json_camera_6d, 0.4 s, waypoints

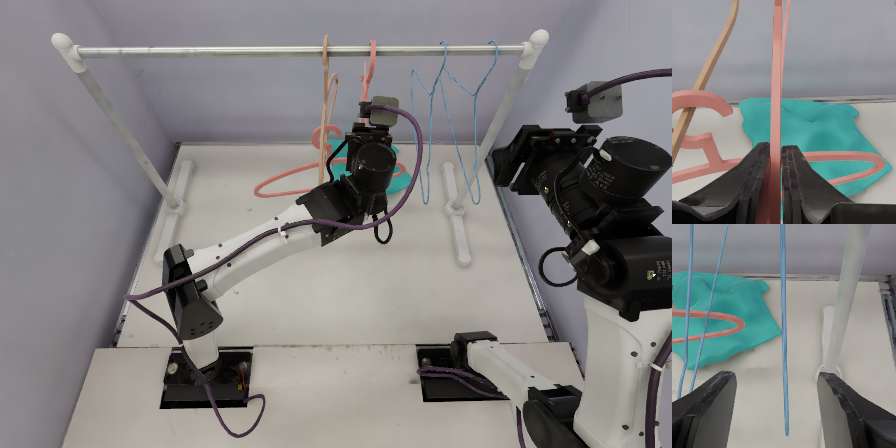R 290 -115 514, -3 -75 66, 100 -2 3, 43. L 58 -174 644, 3 -84 54, 100 5 1, 4. Camera 851, 2 -52 -86
{"right": {"position": [0.290, -0.115, 0.514], "rotation": [0.010, -0.665, -0.747, 0.999, -0.018, 0.028], "gripper": 0.043}, "left": {"position": [0.058, -0.174, 0.644], "rotation": [0.038, -0.534, -0.845, 0.999, 0.048, 0.014], "gripper": 0.004}}

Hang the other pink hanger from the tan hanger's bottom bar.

{"right": {"position": [0.290, -0.114, 0.511], "rotation": [0.014, -0.663, -0.749, 1.000, -0.011, 0.029], "gripper": 0.044}, "left": {"position": [0.054, -0.182, 0.614], "rotation": [0.054, -0.539, -0.840, 0.998, 0.050, 0.032], "gripper": 0.000}}
